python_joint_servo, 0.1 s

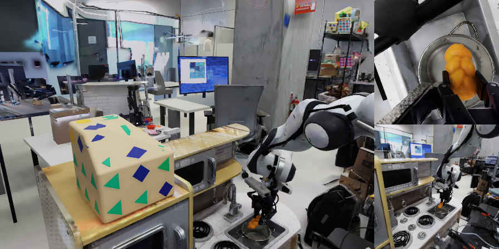R joints -4 63 -19 -88 53 137 50, 628 -176 51, 9 30 -95, 96 -29 0, 37. Camera 63 674 777, 75 -60 -28, -62 -78 0
arm.servo_j([-0.071, 1.093, -0.323, -1.534, 0.928, 2.384, 0.879])
arm.gripper.move(0.037)

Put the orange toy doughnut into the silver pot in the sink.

arm.servo_j([-0.101, 1.171, -0.294, -1.476, 0.949, 2.421, 0.896])
arm.gripper.move(0.000)
